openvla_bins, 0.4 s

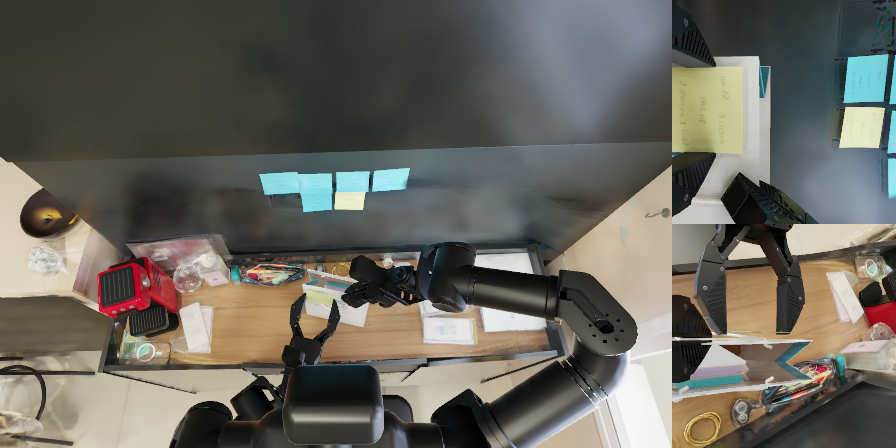R 31 194 1057, -55 31 77, 24 -83 50, 2. L -44 203 1093, 23 -83 51, 97 20 -12, 75. Camera 1255, -2 -45 -89

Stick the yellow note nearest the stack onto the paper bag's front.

128 128 128 128 128 128 0 129 124 130 128 128 128 151
